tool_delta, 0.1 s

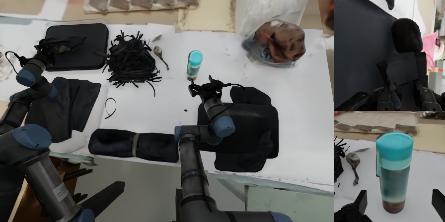R 140 694 329, -17 43 89, 98 0 19, 86. L -782 792 596, -11 44 89, -5 -90 44, 30. Camera 870, -4 97 23, 100 4 0

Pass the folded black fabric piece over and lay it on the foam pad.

R500500500500500500501 L501486485502499500470
